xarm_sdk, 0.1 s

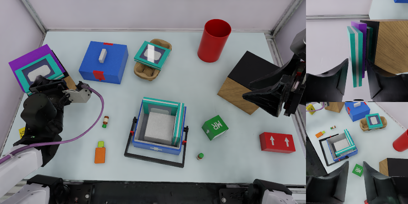R 223 -214 335, 52 76 -38, 83 -56 0, 34. L 333 367 182, 95 26 -17, -15 -11 -98, 40. Camera 0 -2 707, 45 2 -89, 2 -100 -1
right.set_servo_cartesian([222.7, -214.4, 335.2, 179.4, -67.7, 56.1])
right.set_gripper_position(325)
left.set_servo_cartesian([332.6, 367.4, 181.6, -100.0, -3.7, -74.0])
left.set_gripper_position(386)

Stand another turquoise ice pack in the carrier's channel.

right.set_servo_cartesian([222.8, -214.3, 335.4, 179.4, -67.8, 56.2])
right.set_gripper_position(328)
left.set_servo_cartesian([335.4, 365.1, 184.3, -99.1, -4.4, -75.5])
left.set_gripper_position(389)
